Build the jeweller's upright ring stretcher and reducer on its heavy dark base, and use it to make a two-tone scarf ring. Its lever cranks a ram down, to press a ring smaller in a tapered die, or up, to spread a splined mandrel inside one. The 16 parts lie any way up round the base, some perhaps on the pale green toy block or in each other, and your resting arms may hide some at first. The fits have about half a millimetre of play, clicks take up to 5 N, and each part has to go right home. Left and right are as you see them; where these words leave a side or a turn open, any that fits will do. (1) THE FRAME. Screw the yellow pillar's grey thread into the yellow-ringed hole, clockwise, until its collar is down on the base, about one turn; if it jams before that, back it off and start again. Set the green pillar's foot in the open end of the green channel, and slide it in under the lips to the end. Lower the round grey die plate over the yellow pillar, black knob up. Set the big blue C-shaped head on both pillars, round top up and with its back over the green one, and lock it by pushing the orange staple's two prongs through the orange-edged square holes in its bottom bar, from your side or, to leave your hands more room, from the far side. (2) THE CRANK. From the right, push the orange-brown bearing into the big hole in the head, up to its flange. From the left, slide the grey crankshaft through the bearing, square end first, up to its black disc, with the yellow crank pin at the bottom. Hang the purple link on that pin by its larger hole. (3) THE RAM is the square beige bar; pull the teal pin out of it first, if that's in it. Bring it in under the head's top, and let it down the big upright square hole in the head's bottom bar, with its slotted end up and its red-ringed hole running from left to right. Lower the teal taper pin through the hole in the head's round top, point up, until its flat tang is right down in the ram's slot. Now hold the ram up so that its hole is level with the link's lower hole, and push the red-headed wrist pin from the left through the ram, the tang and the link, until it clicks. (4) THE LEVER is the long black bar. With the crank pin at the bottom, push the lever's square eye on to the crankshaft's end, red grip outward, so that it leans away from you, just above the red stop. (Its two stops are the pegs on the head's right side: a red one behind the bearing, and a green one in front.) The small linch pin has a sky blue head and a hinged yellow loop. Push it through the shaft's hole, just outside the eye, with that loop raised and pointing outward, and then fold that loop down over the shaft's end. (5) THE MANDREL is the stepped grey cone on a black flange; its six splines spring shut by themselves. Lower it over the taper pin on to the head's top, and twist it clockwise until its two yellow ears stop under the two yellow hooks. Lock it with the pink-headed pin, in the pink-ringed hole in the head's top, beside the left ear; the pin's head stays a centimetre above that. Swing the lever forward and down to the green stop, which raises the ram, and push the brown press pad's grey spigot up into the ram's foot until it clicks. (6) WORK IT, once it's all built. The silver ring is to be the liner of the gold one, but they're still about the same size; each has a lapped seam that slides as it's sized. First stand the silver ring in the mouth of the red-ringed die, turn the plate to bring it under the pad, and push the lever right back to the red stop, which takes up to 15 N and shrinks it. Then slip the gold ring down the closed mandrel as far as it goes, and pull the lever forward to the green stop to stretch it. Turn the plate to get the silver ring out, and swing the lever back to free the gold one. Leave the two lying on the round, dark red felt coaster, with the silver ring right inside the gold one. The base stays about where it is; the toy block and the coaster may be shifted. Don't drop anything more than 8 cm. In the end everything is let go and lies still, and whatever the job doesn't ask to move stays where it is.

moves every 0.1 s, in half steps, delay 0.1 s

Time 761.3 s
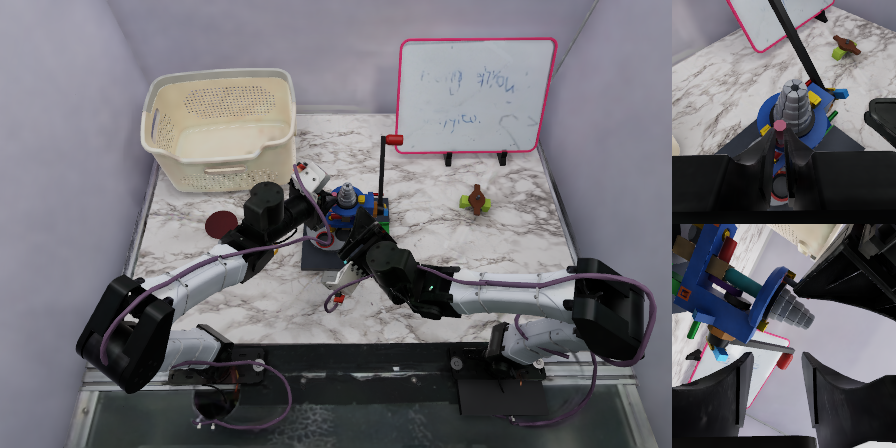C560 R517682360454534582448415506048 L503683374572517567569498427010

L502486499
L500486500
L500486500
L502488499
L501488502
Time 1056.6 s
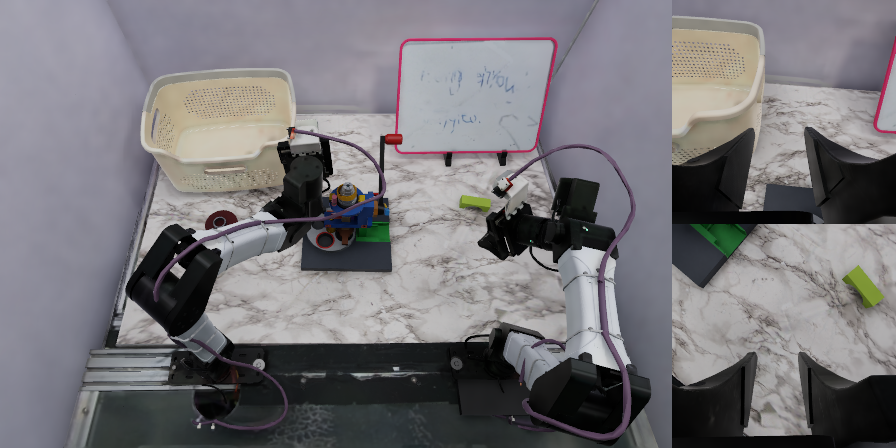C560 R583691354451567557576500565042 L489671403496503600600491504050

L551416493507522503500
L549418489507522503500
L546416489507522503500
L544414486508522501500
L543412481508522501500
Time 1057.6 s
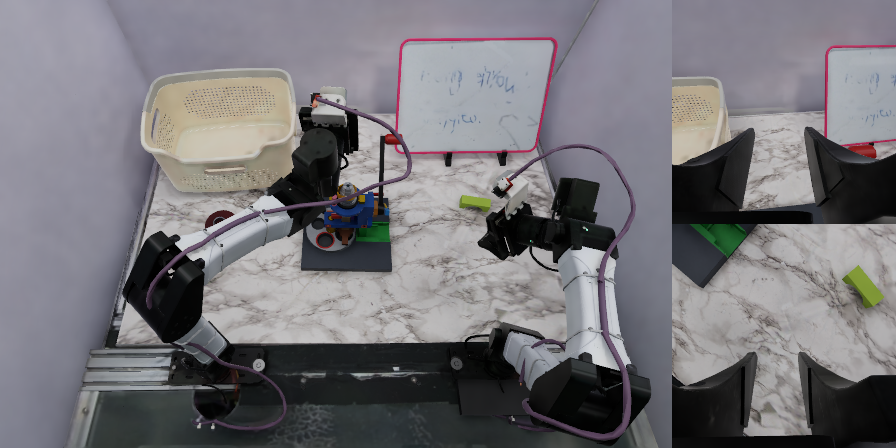C560 R583691354451567557576500565042 L506643401515492599598493484050

L569368453502544513500
L557438469485540523500
L547506486469538532500
L538576498455532537500
L540622504443530541500
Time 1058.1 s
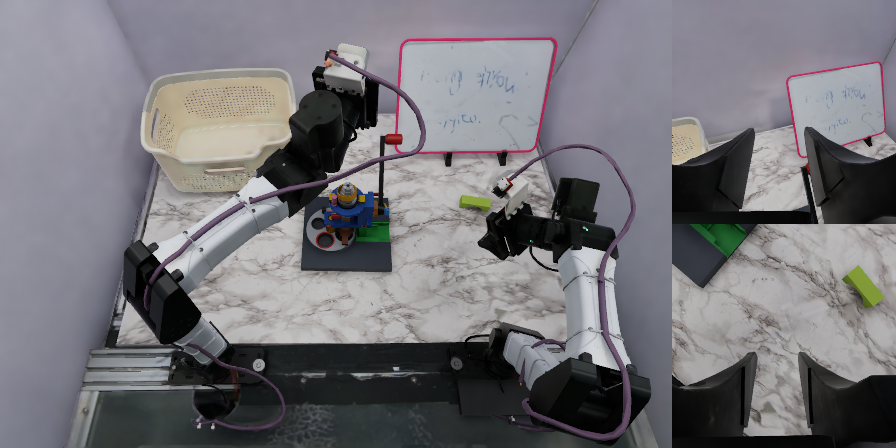C560 R583691354451567557576500565042 L516624396534495594594498465050

L524640503438526537500
L511632495437524533500
L499614481437520525500
L495602472438518520500
L495574472452514512500
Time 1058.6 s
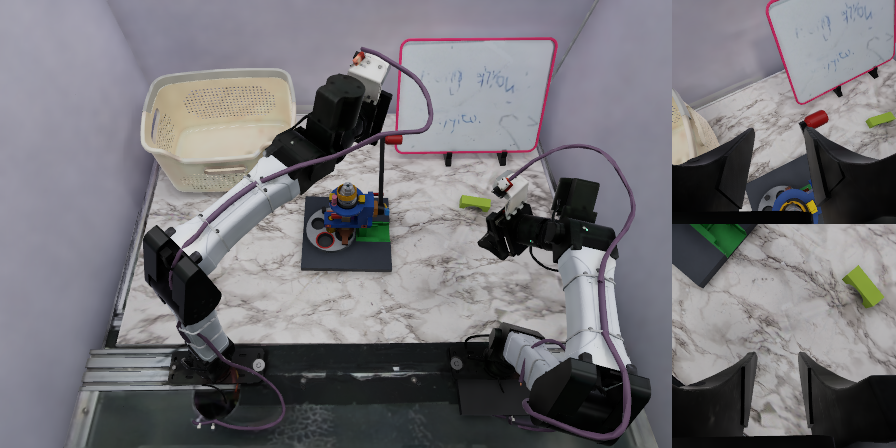C560 R583691354451567557576500565042 L519645398542532585589505455050

L489572468453512509500
L486564466454508508500
L485554469457506506500
L489540474466504504500
L487538472468504503500
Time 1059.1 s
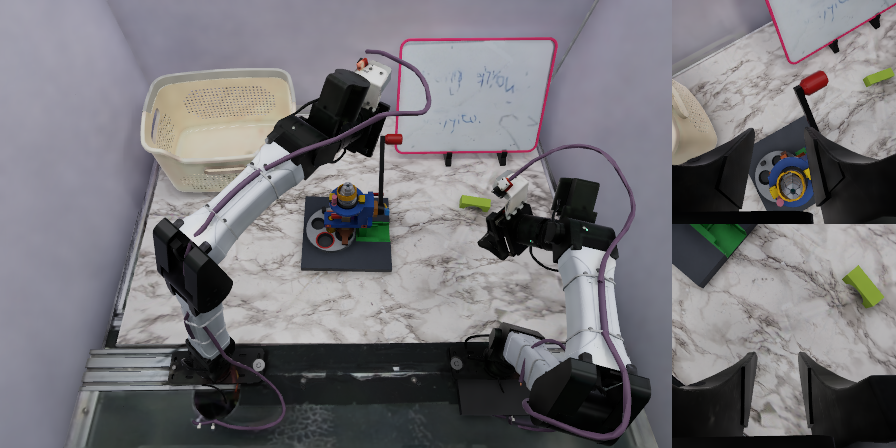C560 R583691354451567557576500565042 L517656394542552574587501450050

L489530474471504501500
L488524477473502500500
L488522479476502500500
L489520478477500499500
L489522478477500499500
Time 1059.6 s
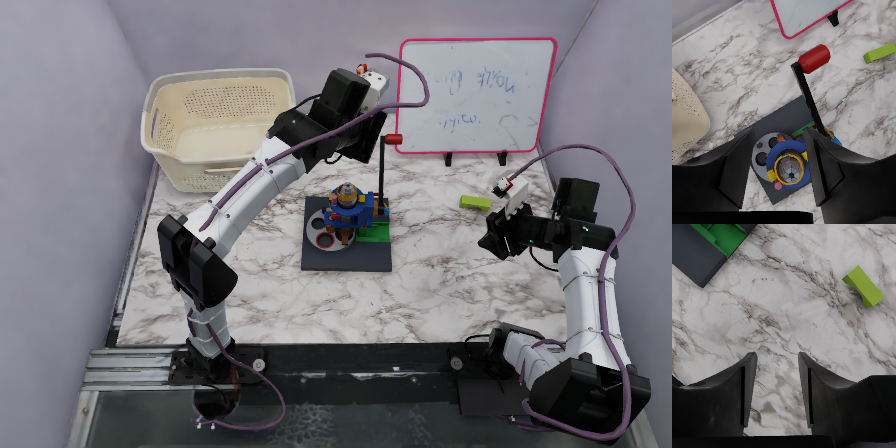C560 R583691354451567557576500565042 L516660392541561567586499449050

L488520479477500499500
L491514484482500498500
L493508487485500496500
L495506489488500497500
L496502491489500495500
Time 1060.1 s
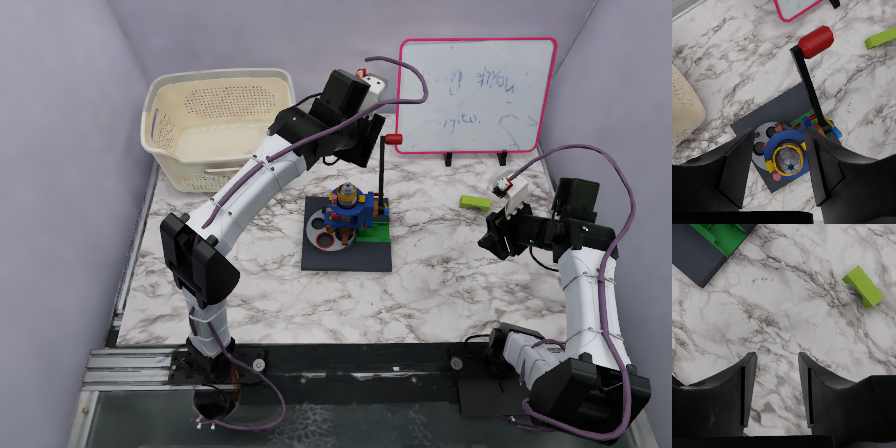C560 R583691354451567557576500565042 L515663390540566563586497448050

L495500494492498496500
L495498494492498496500
L497498495492498496500
L498500497495500496500
L500502497
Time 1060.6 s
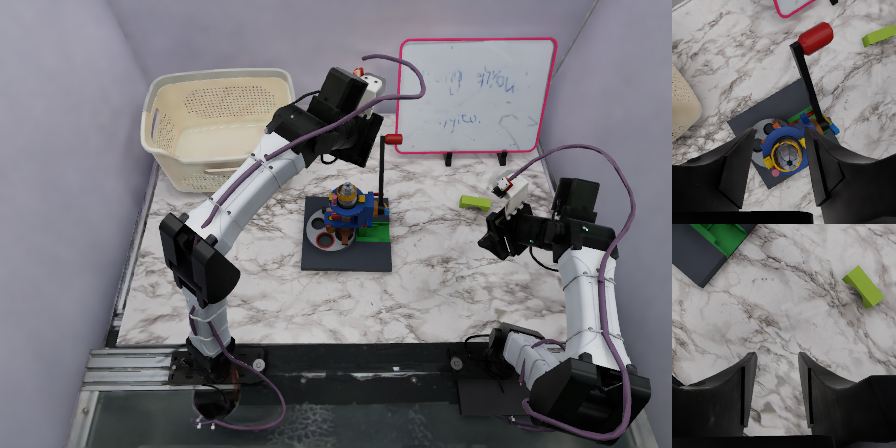C560 R583691354451567557576500565042 L515662390541567561586494449050

L500504497
L500504497
L499504498
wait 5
L490520483484500504500
L481536467469500508500
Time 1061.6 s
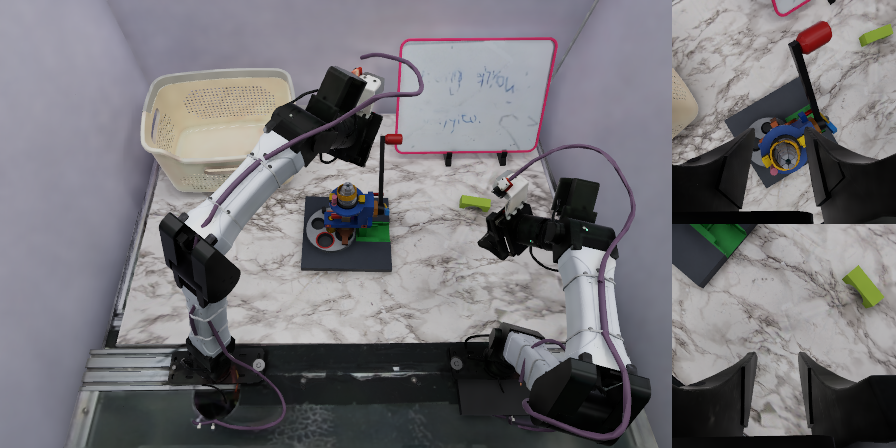C560 R583691354451567557576500565042 L515663389542568560586492449050

L482532468469500508500
L480530465466500507500
L480522462465500506500
L480516458466498504500
L484510467474498504500
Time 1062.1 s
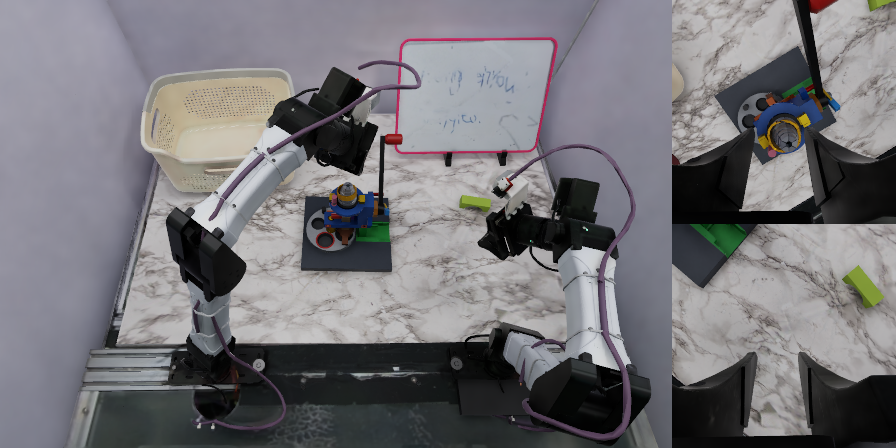C560 R583691354451567557576500565042 L511669384538581545586487451050

L486510466475498503500
L488506469477498502500
L489504474478498501500
L488502477481498501500
L489502478481498501500
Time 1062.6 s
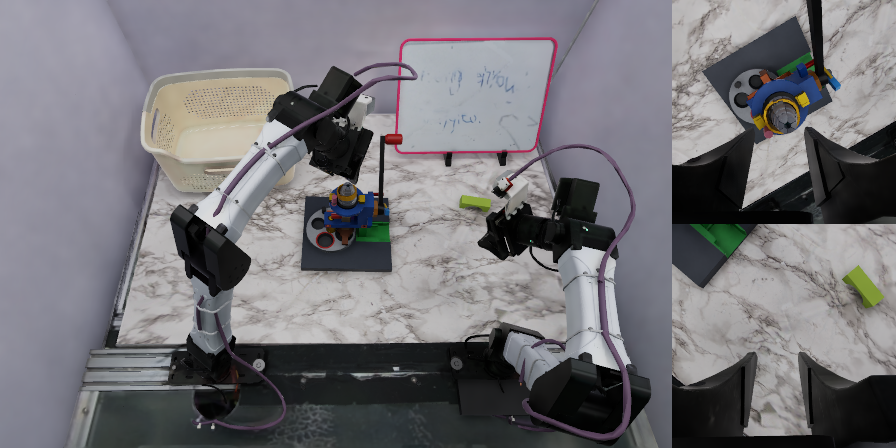C560 R583691354451567557576500565042 L509672379535587535587483454050

L491502477482498503500
L491502477483498500500
L492500481486498500500
L493498487490498500500
L497496492494498499500
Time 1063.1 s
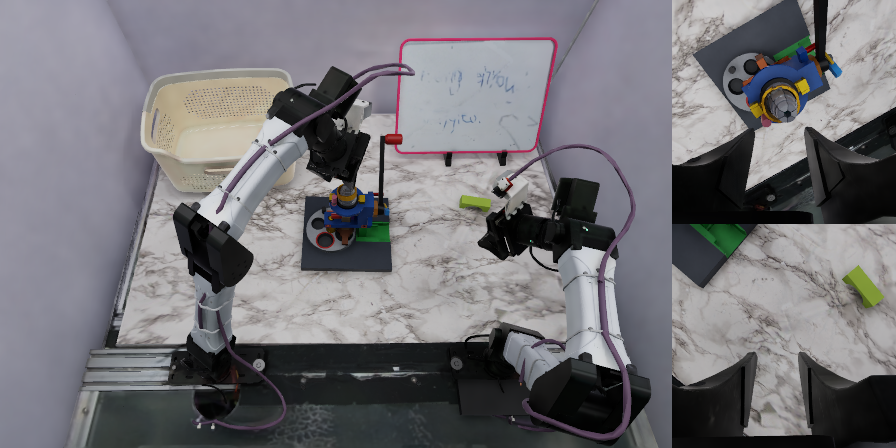C560 R583691354451567557576500565042 L507673376534590529588481456050

L499494496
L500494497
L500494497
L500494497
L500494500
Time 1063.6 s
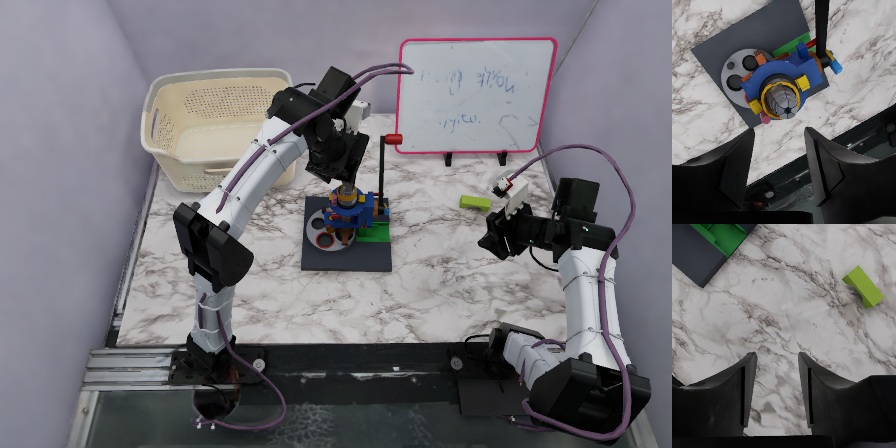C560 R583691354451567557576500565042 L507672376534590528588480456050

hold
hold
hold
hold
hold
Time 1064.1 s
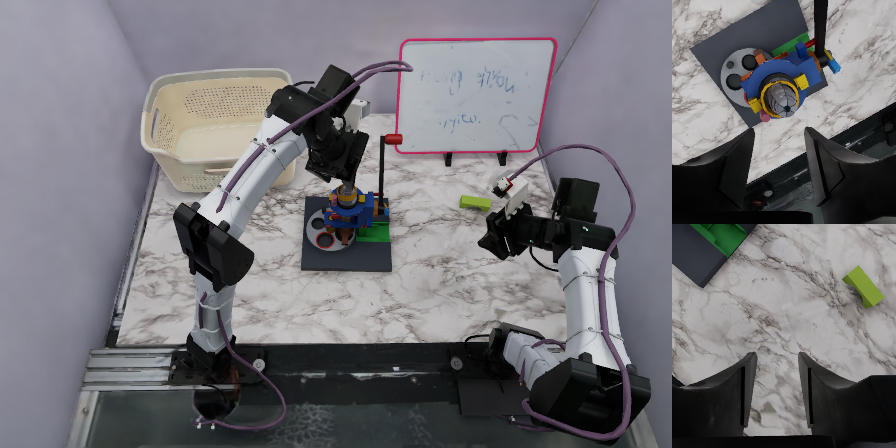C560 R583691354451567557576500565042 L507672376534590527588479457050

hold
L506512501500492503512
L510526503500482503512
L513538505500472503509
L513546508499468506500
L511530509502474503500
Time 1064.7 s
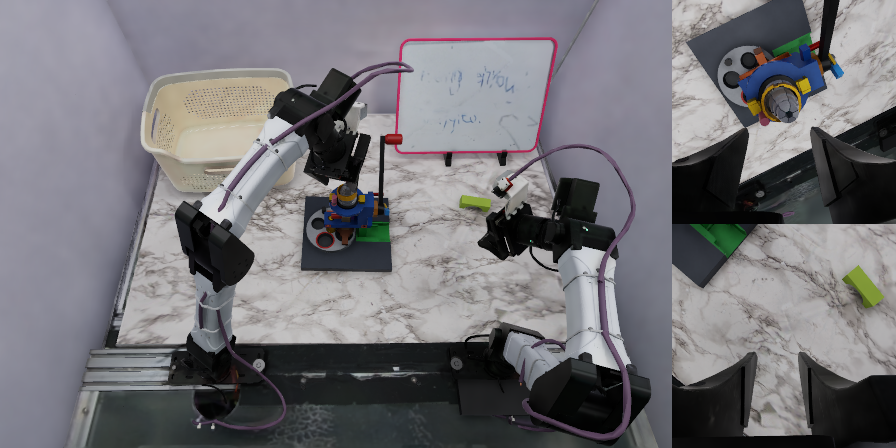C560 R583691354451567557576500565042 L507677376530592526592479467062

L513516511507478500500
L511518512507480500500
L509524509505480504500
L507516507507482503500
L509514509507488503500
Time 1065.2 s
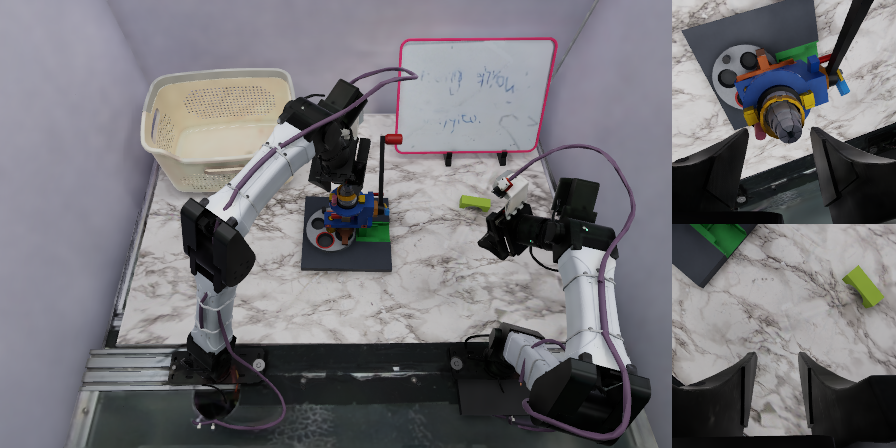C560 R583691354451567557576500565042 L509680377527591530595479478062

L506518508507492503500
L506518508507496503500
L503518505505498504500
L502512503507498503500
L502508503507498503500
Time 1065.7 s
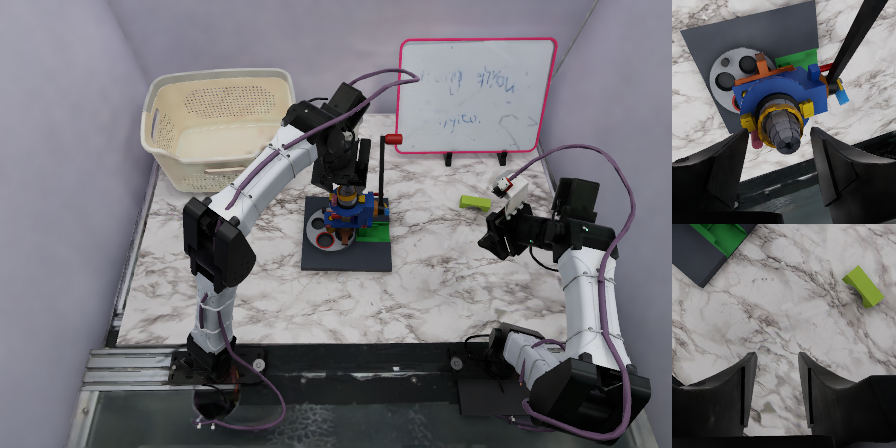C560 R583691354451567557576500565042 L510682378526591531596479481062

L501508502505500504500
L501502502507500503500
L501502502507500503495
L500502500505500504495
L499498498504500502495
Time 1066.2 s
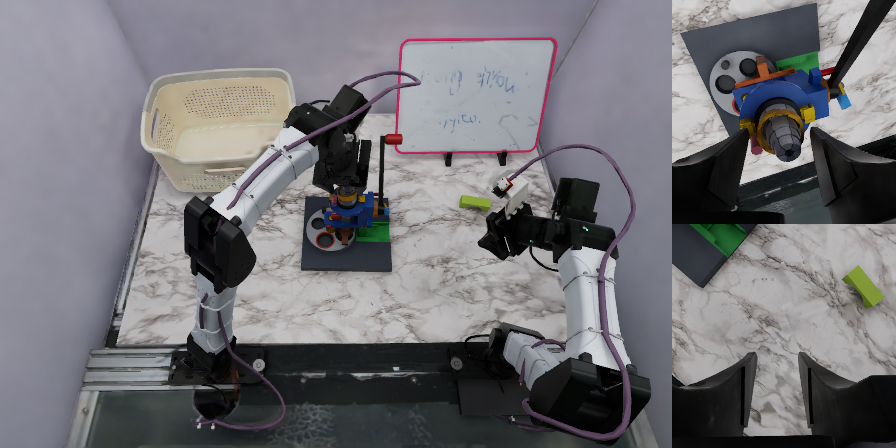C560 R583691354451567557576500565042 L510684378525592532596480481058

L500490500504500499495
L497490500503500498495
L499490498502500499495
L498492497502500499495
L499494498500500500495
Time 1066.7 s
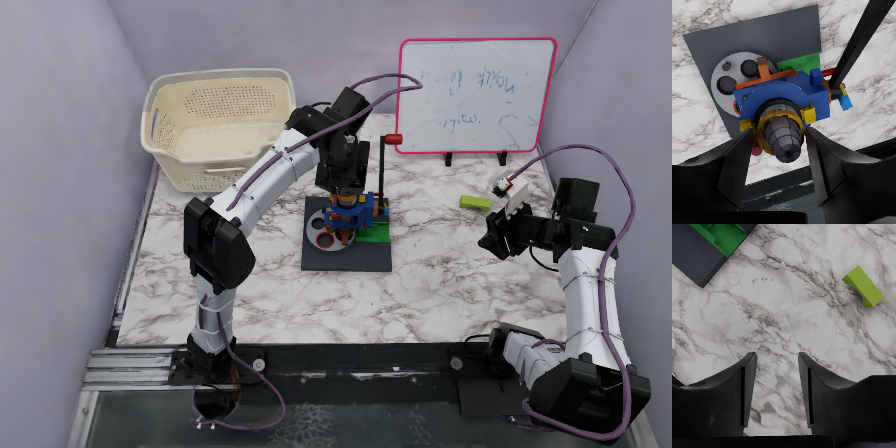C560 R583691354451567557576500565042 L510684378525591534596481481051

L499498498500500500495
L500500500500500500495
L500500500500500500495
L500500500500500500495
L500500500500500500495
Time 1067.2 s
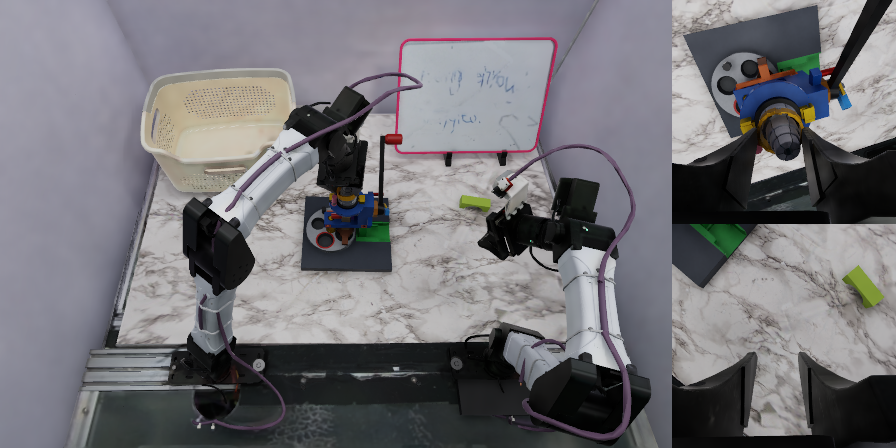C560 R583691354451567557576500565042 L510683378525591534596481481044

L500500500500500500495
L500500500500500500495
L500500500500500500508
hold
hold
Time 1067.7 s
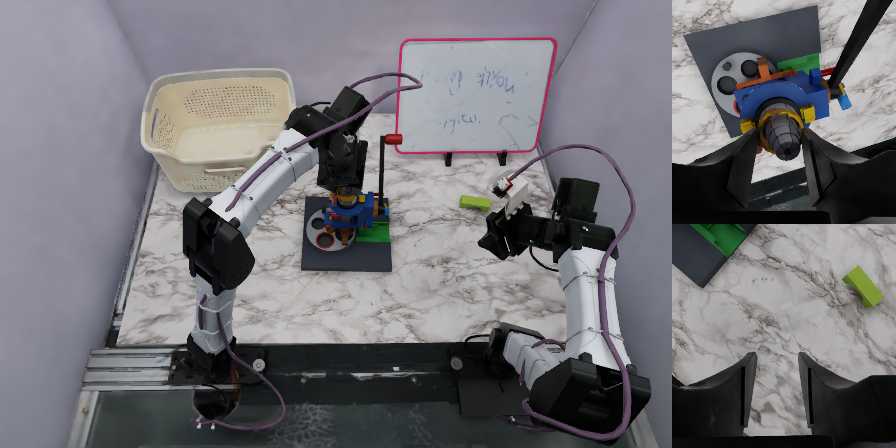C560 R583691354451567557576500565042 L510683378525591534596481481043

hold
L502498499506500505500
L502496499511500512500
L502494499517500517500
L502492499521500519500
L500490500521498519500
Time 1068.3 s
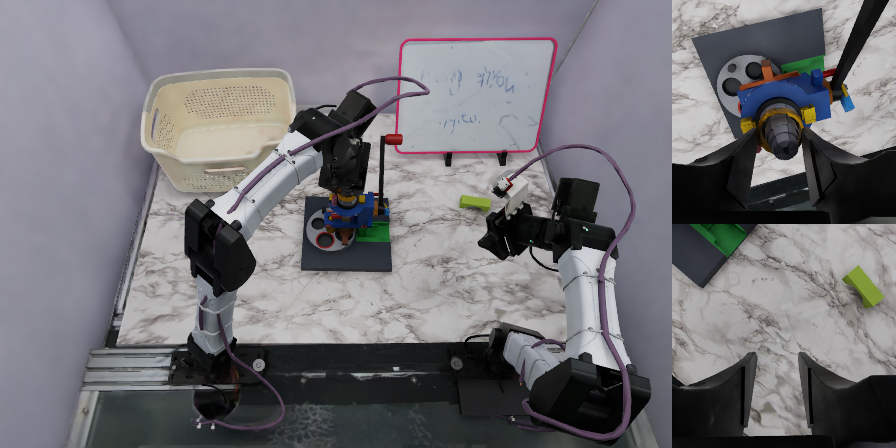C560 R583691354451567557576500565042 L510683378518590539597489480043

L500490500524498520500
L498486501517498513500
L497482502510498507500
L495478506505498504500
L498474504
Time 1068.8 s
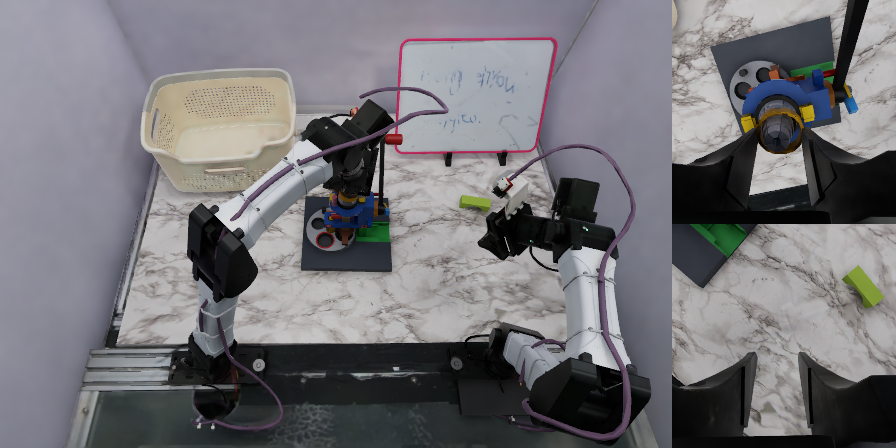C560 R583691354451567557576500565042 L511682377512588547598498478043

L498468504
L498472504
L497476502
L497476502
L498480504497500507500
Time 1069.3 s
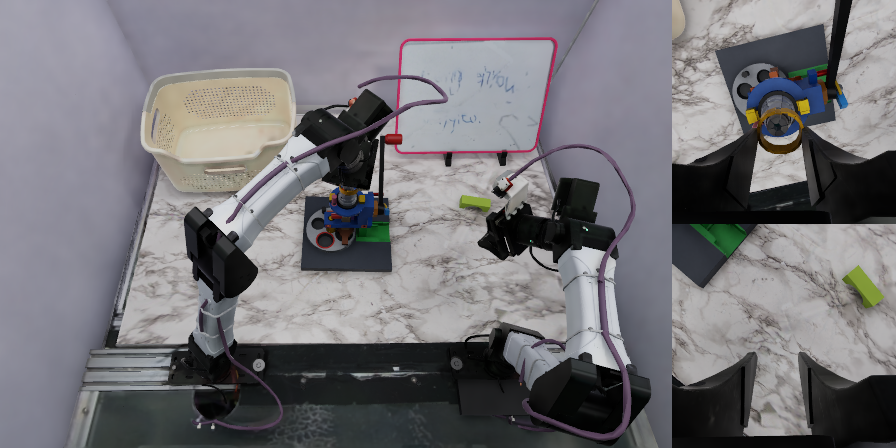C560 R583691354451567557576500565042 L511673377515585550598496478043

L497486502496500508500
L496502501494500509500
L494512502493500510500
L494518502494500509500
L498520504494500509500
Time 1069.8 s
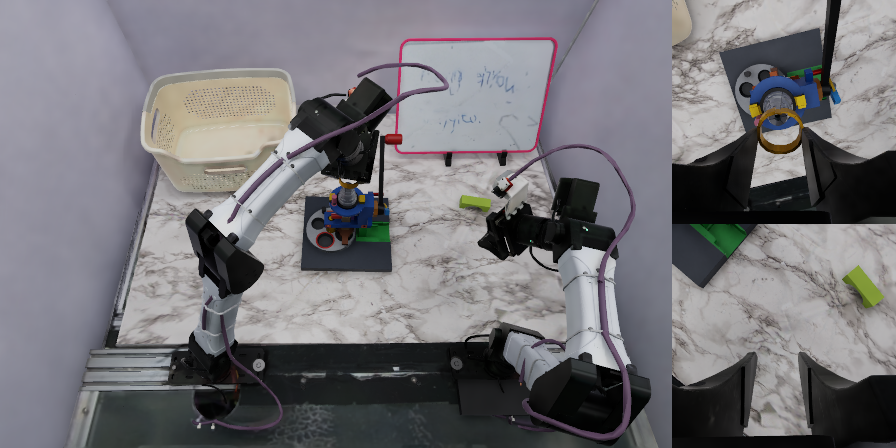C560 R583691354451567557576500565042 L511669377514586550598496478043

L499518506496500508500
L500518507497500507500
L500516507497500507500
L501510504
hold
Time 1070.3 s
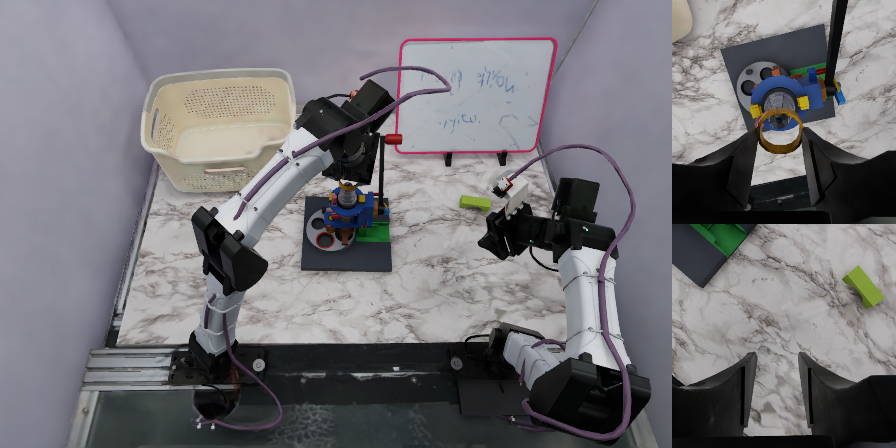C560 R583691354451567557576500565042 L511671377511587548598499479043

hold
L500496500
hold
hold
hold
hold
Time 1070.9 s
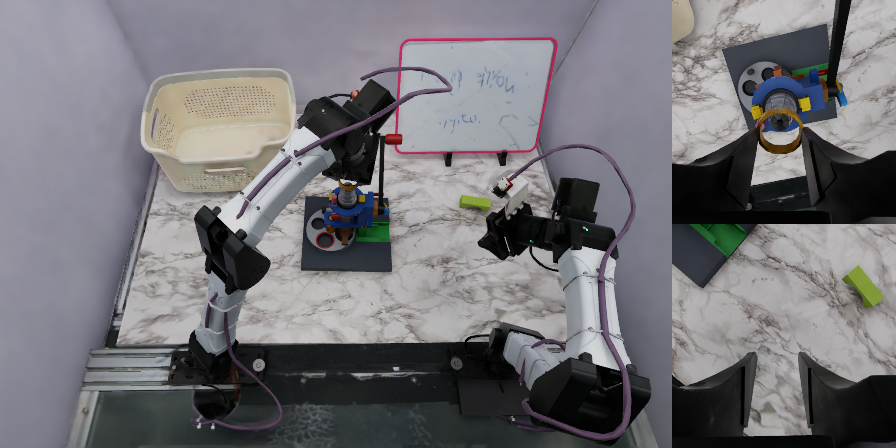C560 R583691354451567557576500565042 L511671378511587548598500479043

hold
L481494514503492498500
L461488525508482497500
L439482539513470493500
L417476549519462492500
L424472542520464490500
L424464542523462488500
L427464542525460487500
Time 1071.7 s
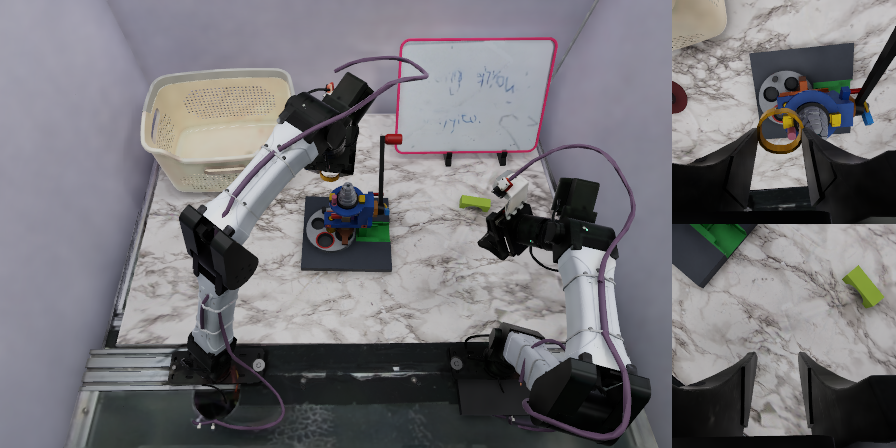C560 R583691354451567557576500565042 L499669384503584554600501494043

L435474537521464488500
L425478536521460488500
L421476534523458488500
L431478527522464489500
L424474528523462488500
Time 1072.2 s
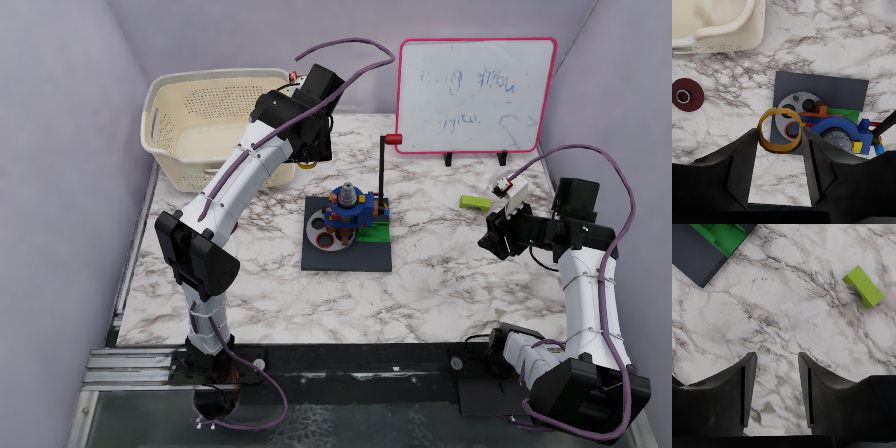C560 R583691354451567557576500565042 L485667390493579561599498515043

L419474528526460489500
L429482524522464489500
L420492523520460490500
L418502522520458490500
L422508519517462490500
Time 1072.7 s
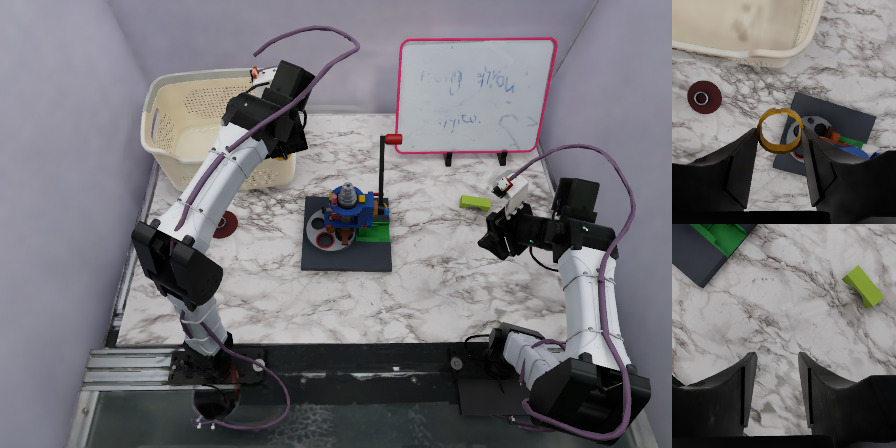C560 R583691354451567557576500565042 L471665393482573566594493533043

L428518517513464491500
L440520516511466492500
L443530514509468491500
L441538510507468493500
L440544506504468492500
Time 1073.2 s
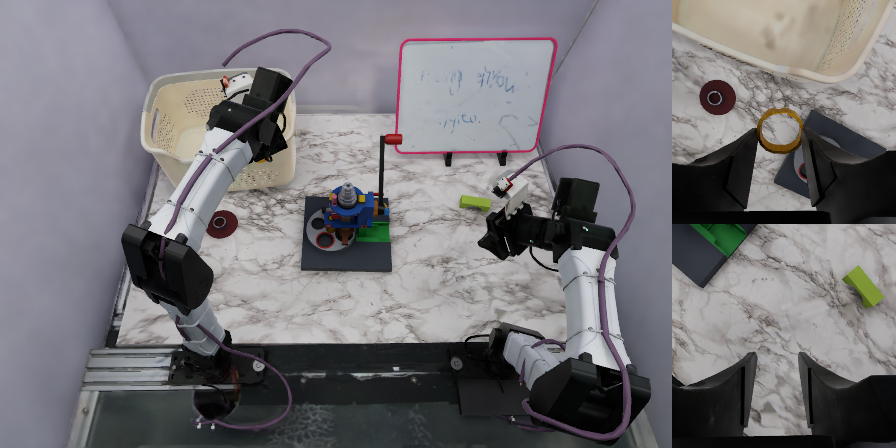C560 R583691354451567557576500565042 L459672395472573562586492550043

L442544505504470492500
L445544502504470492500
L447548501503470493500
L449550497503472493500
L448552496500472493500
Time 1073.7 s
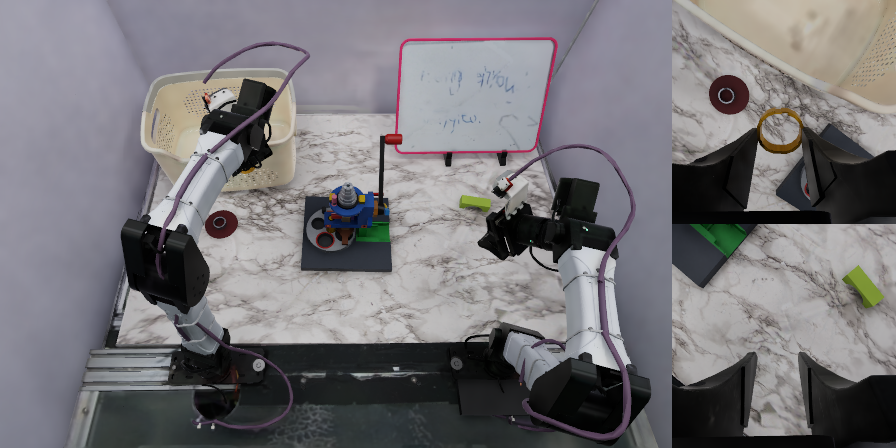C560 R583691354451567557576500565042 L450681395464576554578492562043

L448556493498472494500
L448556493498472494500
L452562488498472494500
L452568485495472494500
L452572481494472495500
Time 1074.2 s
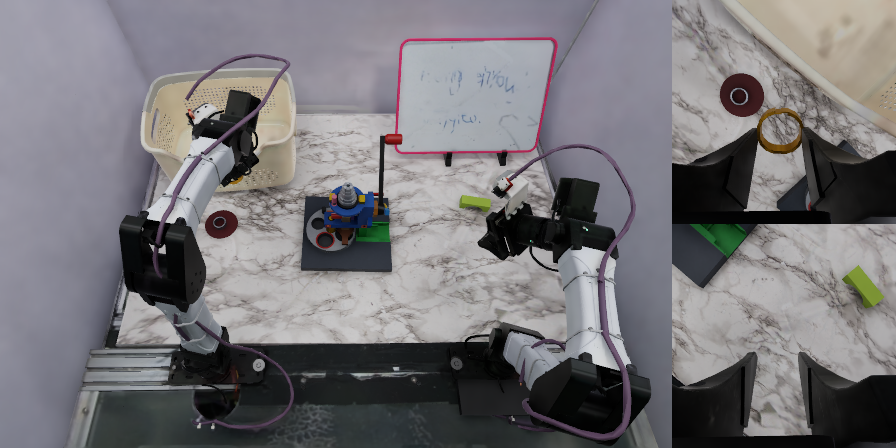C560 R583691354451567557576500565042 L441691392459579546569494572043

L452570481494472495500
L453574479494472495500
L455578475491472494500
L456580473491472494500
L456580470491472494500
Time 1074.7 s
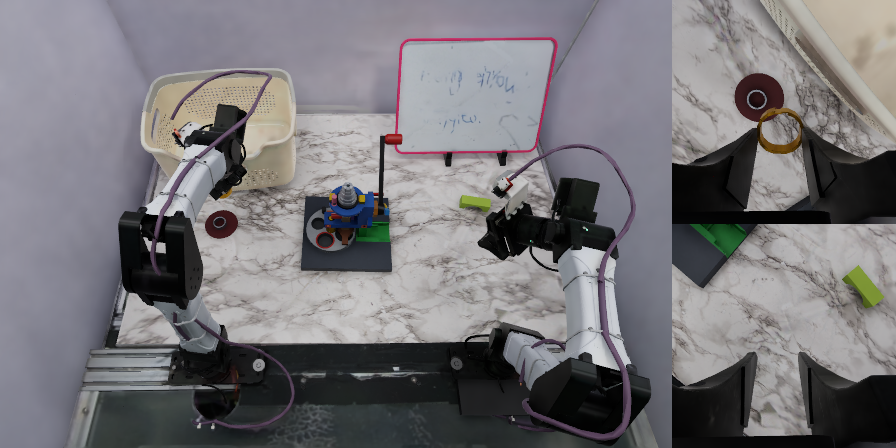C560 R583691354451567557576500565042 L432700389454582536558497581043

L463582470494476495500
L471582474495480494500
L483566483497484495500
L486560488499486496500
L489556491499488496500
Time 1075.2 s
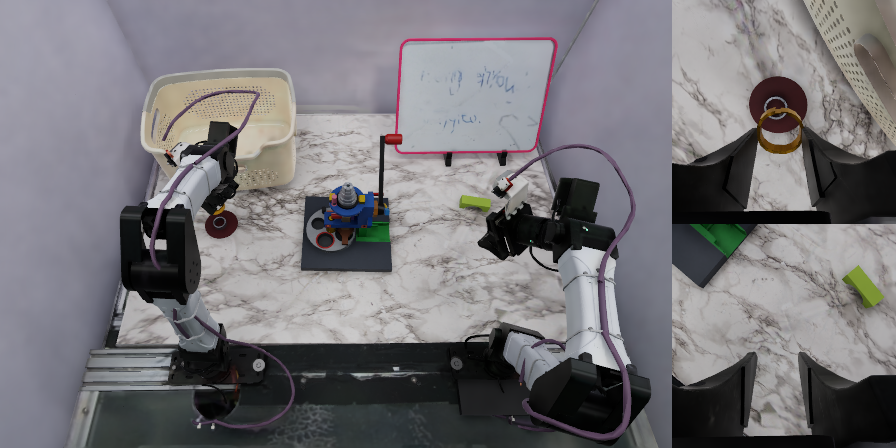C560 R583691354451567557576500565042 L427710386452583528550499586043

L487558485499488496500
L487556482498488497500
L490544485498490497500
L493538487498492497500
L493538487498492497500
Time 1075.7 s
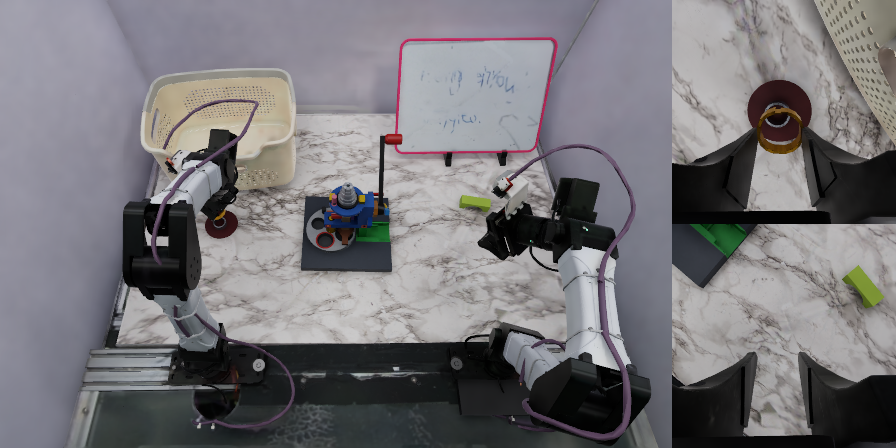C560 R583691354451567557576500565042 L426715385452583527548499588043

L494540485498492497500
L494544482498492497500
L493544483498492497500
L494542485498494497500
L494536485498494497500
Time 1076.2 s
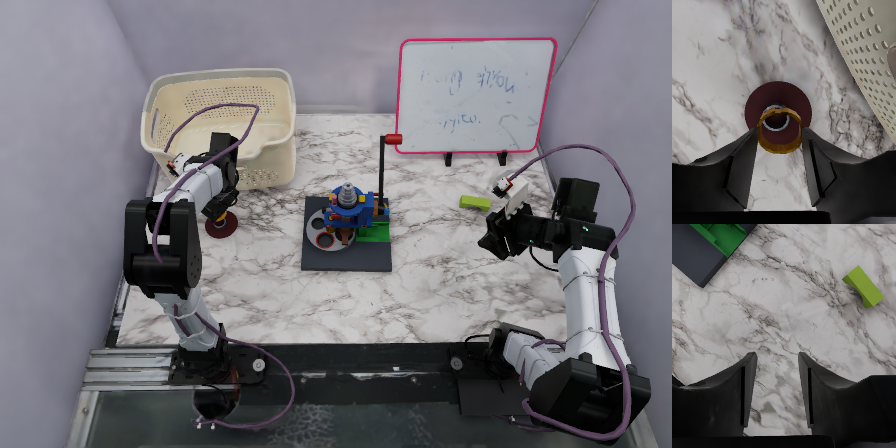C560 R583691354451567557576500565042 L426718385452583528548498588043

L494530485496494498500
L494526485496494498500
L496526484496494498500
L496524484496494498500
L496522484496494498500
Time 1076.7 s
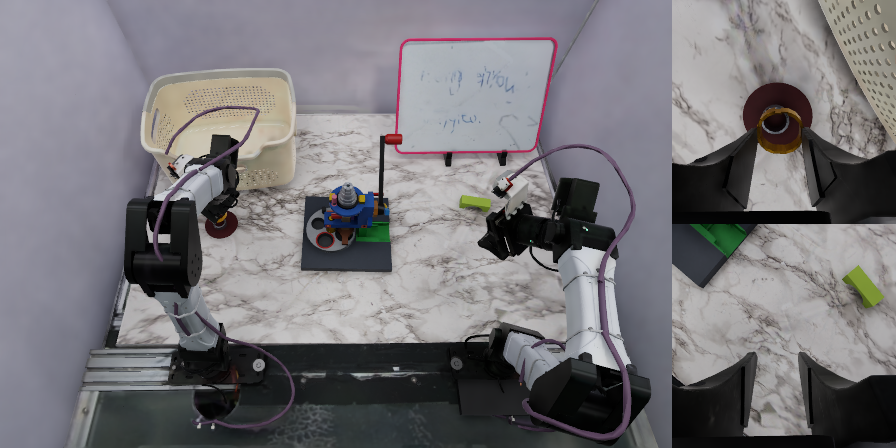C560 R583691354451567557576500565042 L426720385452584527547499588043

L497514490498496497500
L499508496
hold
hold
hold
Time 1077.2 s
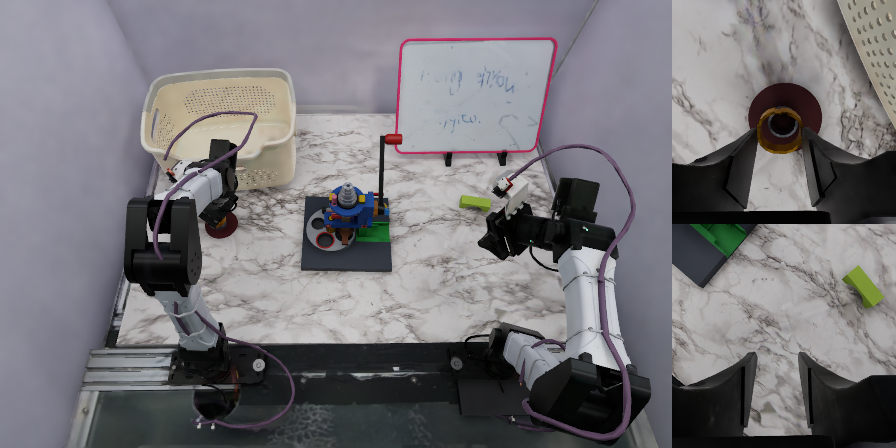C560 R583691354451567557576500565042 L425722383452584525545499589043

hold
hold
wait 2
L502506499
L504514499
L507522500
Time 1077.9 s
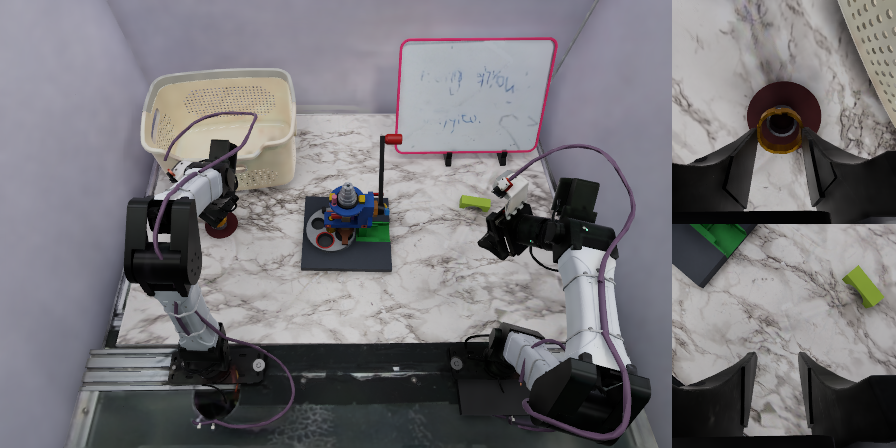C560 R583691354451567557576500565042 L426723383453585525546499589043

L507526503
L507520503
L506512505
L506506505
L505508504
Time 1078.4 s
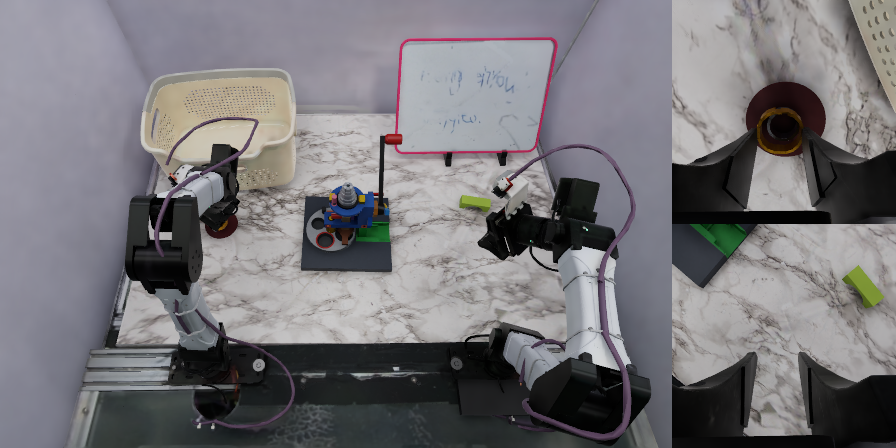C560 R583691354451567557576500565042 L426726383453585525545499589043

L506510501
L506510501
L506508501
L504506502
L504504502
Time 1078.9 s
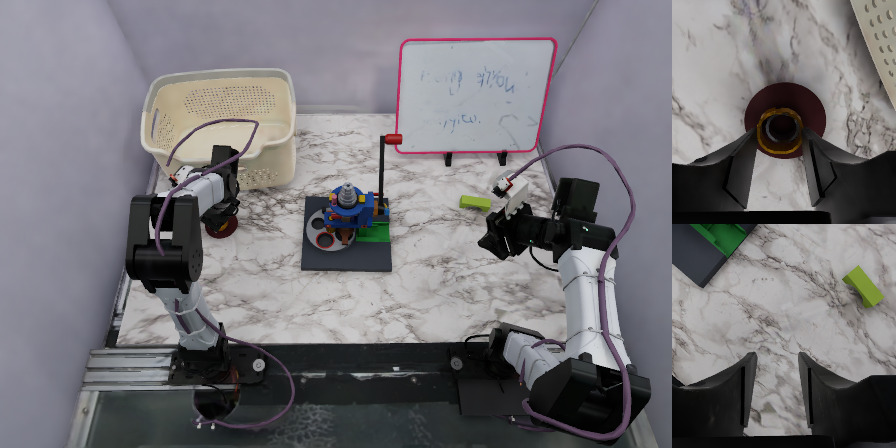C560 R583691354451567557576500565042 L426727383453585525545499589043

L506504501
L506504501
L503502500
hold
L503500500
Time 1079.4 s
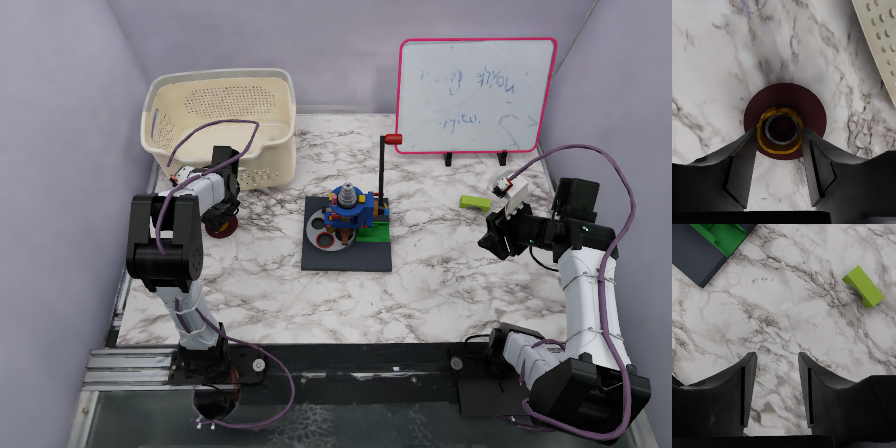C560 R583691354451567557576500565042 L426727383453585525545499589043

L500500500
L500502500
L498508501
L497512500
L497516500
L497516500
